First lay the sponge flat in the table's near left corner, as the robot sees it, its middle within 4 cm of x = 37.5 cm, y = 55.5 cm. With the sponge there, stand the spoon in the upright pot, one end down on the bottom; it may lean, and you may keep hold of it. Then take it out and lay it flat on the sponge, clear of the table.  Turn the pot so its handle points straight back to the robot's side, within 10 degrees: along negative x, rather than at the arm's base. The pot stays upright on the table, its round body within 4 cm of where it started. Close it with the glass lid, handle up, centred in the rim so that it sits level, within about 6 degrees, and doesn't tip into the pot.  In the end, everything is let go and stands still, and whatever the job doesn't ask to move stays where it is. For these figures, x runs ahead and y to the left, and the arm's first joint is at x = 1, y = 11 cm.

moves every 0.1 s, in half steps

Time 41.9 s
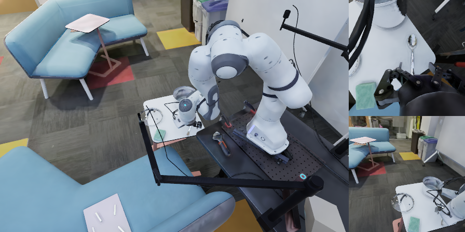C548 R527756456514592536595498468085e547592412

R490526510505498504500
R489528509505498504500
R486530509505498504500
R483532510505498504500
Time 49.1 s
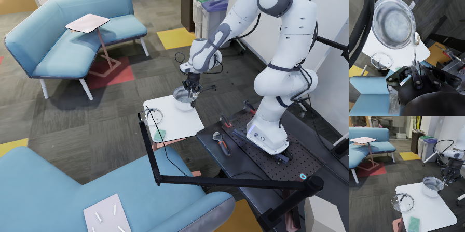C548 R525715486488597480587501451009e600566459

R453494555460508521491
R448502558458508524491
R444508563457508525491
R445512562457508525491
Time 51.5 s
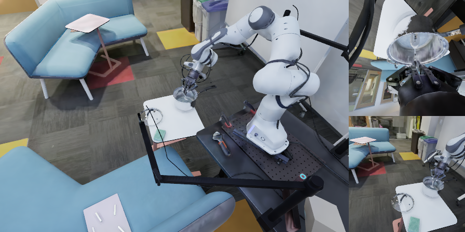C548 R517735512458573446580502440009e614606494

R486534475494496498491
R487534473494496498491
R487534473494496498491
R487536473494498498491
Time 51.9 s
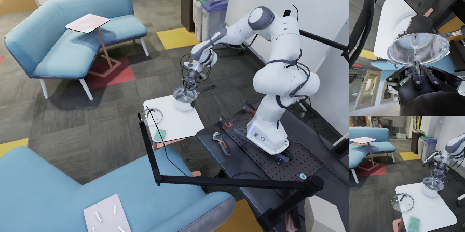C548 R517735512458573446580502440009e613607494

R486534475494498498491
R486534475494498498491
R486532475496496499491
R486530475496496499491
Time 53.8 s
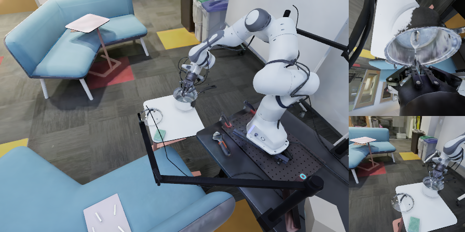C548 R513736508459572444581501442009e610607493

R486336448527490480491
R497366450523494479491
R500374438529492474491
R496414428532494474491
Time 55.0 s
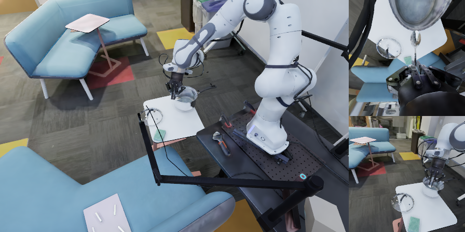C548 R498716479484593466589499455009e590578470

R478526442534498488491
R482514450527498490491
R476514445527498490491
R473514446530498490491
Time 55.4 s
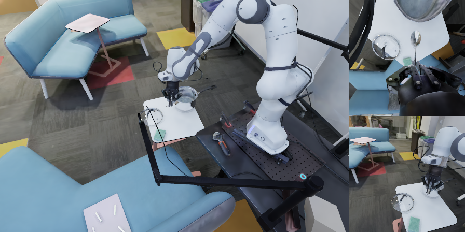C548 R494722471491597476591498458009e581578464

R469518440534496490491
R472510450526498494491
R466510445526498494491
R462512447528498496491
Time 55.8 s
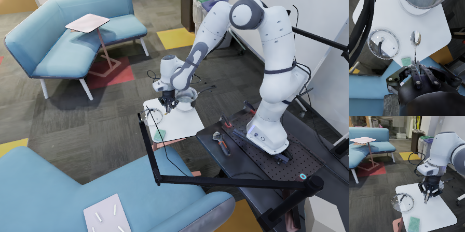C548 R491727462498599487592497461009e571579456

R456518441531496495491
R461512449524498498491
R456520441524498498491
R455530443524496498491
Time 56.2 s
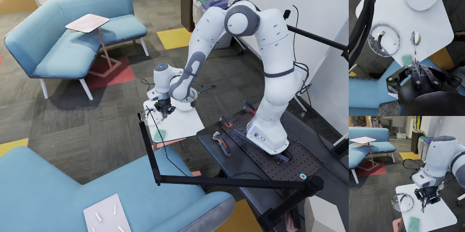C548 R486730454502600499593498464009e563580447

R454540437526496494491
R462534447520498497491
R463540446521498495491
R462546450524498495491
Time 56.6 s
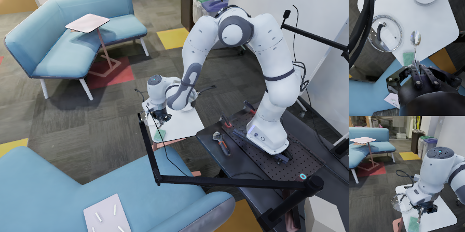C548 R481736445505599509595498468009e556585439

R460556446529496494491
R466544455522498497491
R469554460521498498491
R474556474518498499491
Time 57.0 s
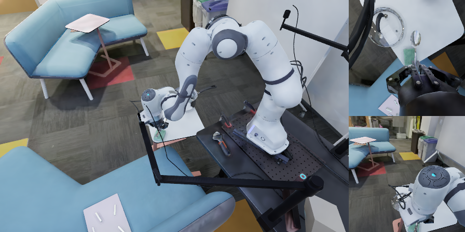C548 R478743439508598520596498471009e549591431

R477558483518498499491
R480556483517500500491
R481548481514500501491
R485532484510502503491
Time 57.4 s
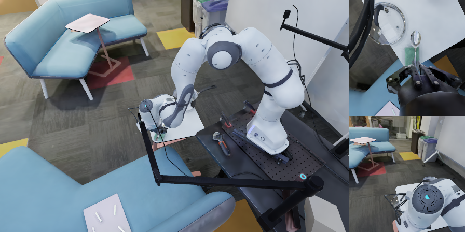C548 R476750437510596526596498473009e544598427

R487524488508502503491
R489520492505502504491
R492518494505502504491
R495520494505504504491
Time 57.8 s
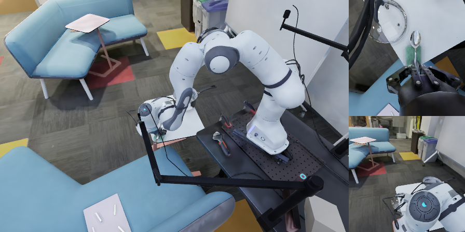C548 R475754437510595529596498474009e542602426

R494520491504504505491
R495520489502504504491
R495518486
R495512486
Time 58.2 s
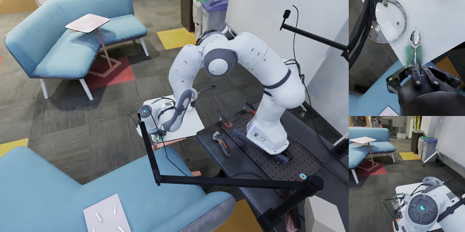C548 R475757438511595529596497473009e542604425

R495506486502502504491
R494502488501502506491
R494500488501502506491
R495500486501502506491
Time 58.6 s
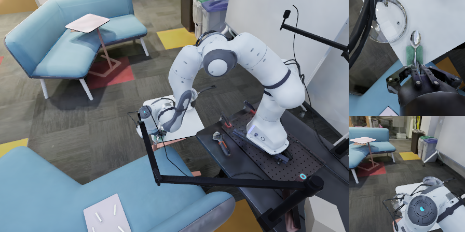C548 R475758438510595530596498473009e541604425

R496500485
R498502486
R498502489
R501502496
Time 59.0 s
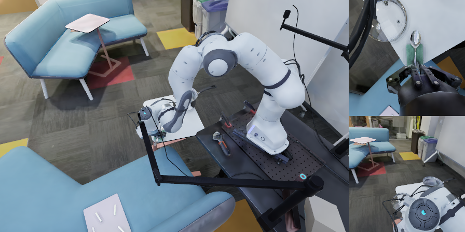C548 R474757436509595530596500473009e541604425

hold
hold
hold
hold
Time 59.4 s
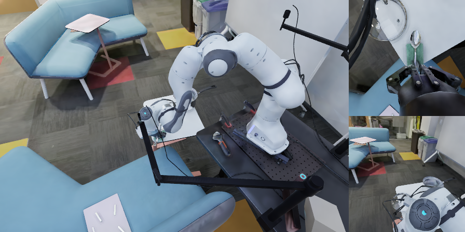C548 R474758436508595530596500472009e541605425

hold
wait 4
R500496497
R500496497
hold
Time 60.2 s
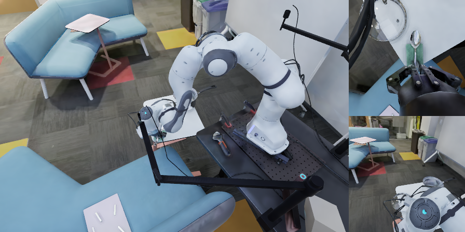C548 R474758436508595529596500472009e541605426

hold
hold
hold
R502496501501500498540
R502496501501500498540
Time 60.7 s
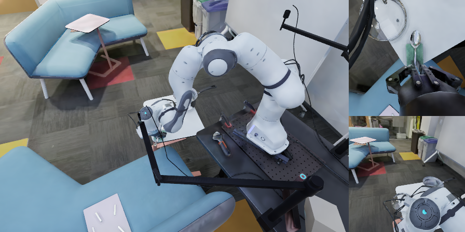C548 R474758436508595529596500472016e541605426

R502496501501500498540
R502496501501500498540
R503470502501502498532
R505444506501502498523
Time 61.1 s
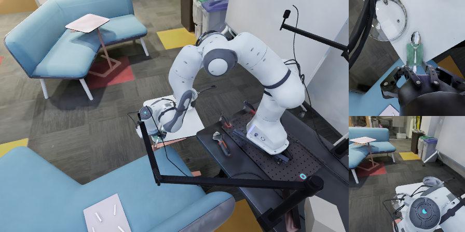C548 R474757436508595529596500472051e542603426

R534424535497512500514
R563412563494522501505
R581426579492528501500
R588444579490530500500
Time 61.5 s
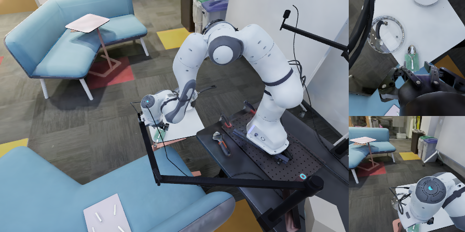C548 R480746446510595528593501464061e547594431

R585460567489530502500
R561478535490522503500
R555482530489520505500
R554484535489520505500
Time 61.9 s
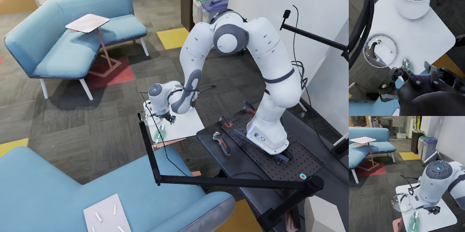C548 R490742455512596524589500455061e553587437

R559482548489524505500
R546484539491520506500
R547482544492520507500
R547480547492520507500
